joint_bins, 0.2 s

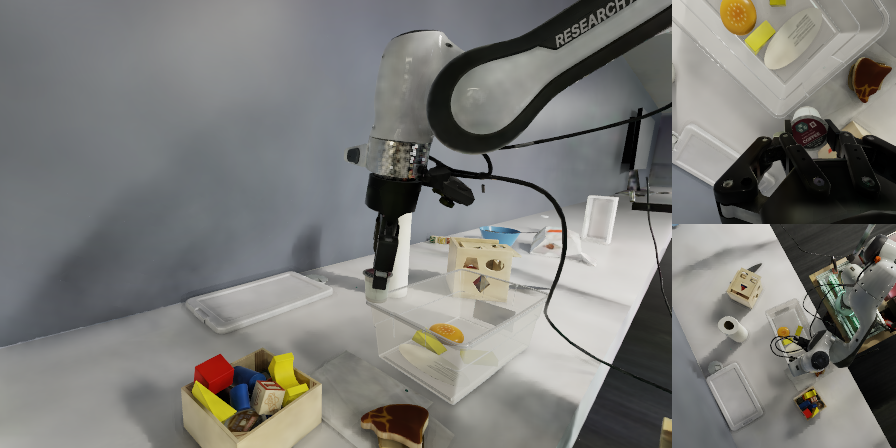R joints 11 -14 14 -135 -6 129 -12, 460 197 180, 17 -5 -98, -65 75 -15, 44. Camera 135 594 359, 72 -67 -19, -67 -74 3

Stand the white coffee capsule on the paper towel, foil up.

129 138 131 125 124 141 121 9
